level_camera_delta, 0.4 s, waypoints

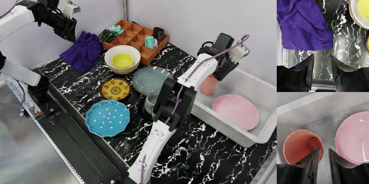R 361 672 671, 60 68 42, 49 10 -87, 19. L -320 622 877, 43 75 50, 76 0 -65, 30. Camera 823, 0 76 65, 100 0 0

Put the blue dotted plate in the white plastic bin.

R492458489504501492499 L500500500500500500499
